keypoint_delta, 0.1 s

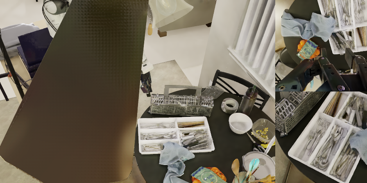R 66 1160 1102, 28 94 -21, 23 14 96, 38. Camera 1668, 0 72 69, 100 0 0

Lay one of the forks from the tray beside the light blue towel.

R503587525489510520477505514
